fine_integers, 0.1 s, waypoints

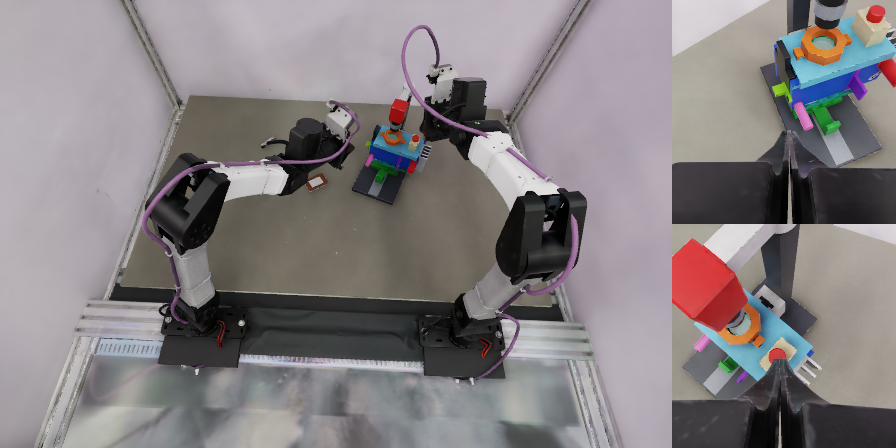R 469 -208 216, 80 28 -53, 32 -95 -1, 0. L 435 -26 167, 72 -65 -25, -67 -74 0, 0. Camera -192 -1 869, 49 1 -87, 4 -100 2
46877,-20847,21553,-25798,-4233,-14254,0,43518,-2563,16701,20345,-7851,15805,0

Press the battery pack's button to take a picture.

47815,-20424,20855,-25504,-4484,-14533,0,42216,-1651,17551,20309,-8224,15486,0
